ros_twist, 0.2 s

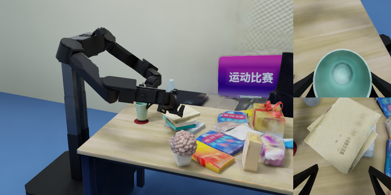R 568 -78 123, 11 61 -79, 98 -18 0, 99. L 340 28 101, -17 -68 -71, -97 24 0, 78. Camera 977 -1674 820, -31 88 -34, 94 34 0

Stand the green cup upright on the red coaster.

right_twist: {linear: {x: 0.000, y: 0.000, z: 0.000}, angular: {x: 0.00, y: 0.00, z: 0.00}}
right_gripper: {position: 0.100}
left_twist: {linear: {x: 0.003, y: 0.000, z: -0.014}, angular: {x: 0.00, y: 0.00, z: 0.00}}
left_gripper: {position: 0.072}
